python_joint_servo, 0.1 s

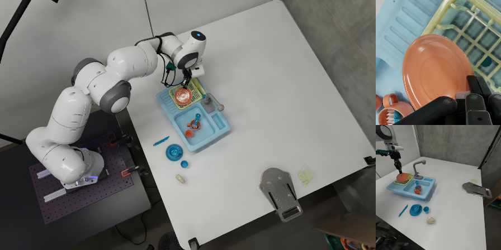R joints 24 48 -7 -84 1 113 67, 608 186 178, -27 -16 -95, 71 64 -30, 4. Camera 380 -343 1449, 11 25 -96, 91 -42 0
arm.servo_j([0.416, 0.839, -0.121, -1.459, 0.022, 1.969, 1.173])
arm.gripper.move(0.004)

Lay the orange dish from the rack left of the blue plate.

arm.servo_j([0.423, 0.823, -0.126, -1.478, 0.016, 1.971, 1.181])
arm.gripper.move(0.000)
